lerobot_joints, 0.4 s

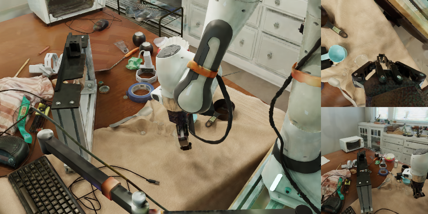R joints 9 7 3 -160 -5 156 -21, 317 70 88, -17 -5 -98, -59 80 6, 22. Camera -118 763 948, 46 -60 -65, -79 -61 0
{"j1.pos": 8.8, "j2.pos": 6.8, "j3.pos": 3.1, "j4.pos": -160.1, "j5.pos": -4.9, "j6.pos": 155.9, "j7.pos": -20.6, "grip.pos": 25}

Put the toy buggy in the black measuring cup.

{"j1.pos": 2.0, "j2.pos": 0.2, "j3.pos": -2.4, "j4.pos": -163.3, "j5.pos": -2.5, "j6.pos": 154.3, "j7.pos": -27.9, "grip.pos": 0}
